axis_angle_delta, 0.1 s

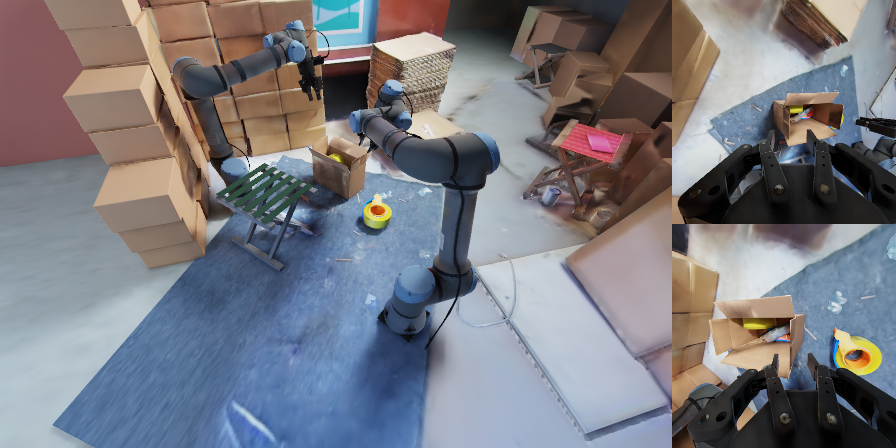R 431 56 294, 0 34 -94, 0 -94 -34, 47. L 477 406 401, 0 -35 -94, 2 -94 35, 52. Camera -573 -646 1034, 53 46 -71, 66 -75 0

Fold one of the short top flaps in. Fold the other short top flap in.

right position: -0.1 0.0 -0.2; rotation: -0.97 0.12 -0.21 0.2; gripper: 4.7
left position: 0.0 0.0 0.0; rotation: -0.59 -0.55 -0.58 0.1; gripper: 5.3
